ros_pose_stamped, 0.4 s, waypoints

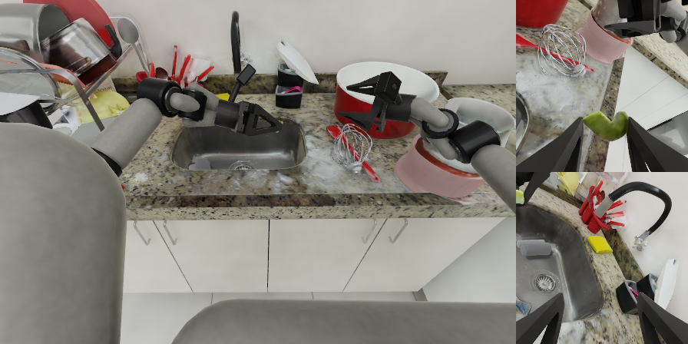R 602 -132 217, 52 84 -16, 71 -31 63, 60. L 545 37 188, 6 -95 -32, -81 -23 54, 35. Base. Camera 65 59 532, 70 3 -72, 2 -100 -2
right_pose: {position: {x: 0.6017, y: -0.1320, z: 0.2172}, orientation: {x: -0.499, y: -0.576, z: -0.639, w: 0.103}}
right_gripper: {position: 0.0600}
left_pose: {position: {x: 0.5452, y: 0.0373, z: 0.1880}, orientation: {x: 0.730, y: -0.354, z: 0.287, w: 0.509}}
left_gripper: {position: 0.0350}
base: {forward: 0.0000, left: 0.0000, turn_left: 0.000}

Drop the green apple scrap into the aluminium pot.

right_pose: {position: {x: 0.5812, y: -0.0833, z: 0.2031}, orientation: {x: -0.454, y: -0.597, z: -0.655, w: 0.092}}
right_gripper: {position: 0.0637}
left_pose: {position: {x: 0.5389, y: 0.0098, z: 0.1852}, orientation: {x: 0.725, y: -0.354, z: 0.286, w: 0.517}}
left_gripper: {position: 0.0290}
base: {forward: -0.0001, left: 0.0000, turn_left: 0.000}
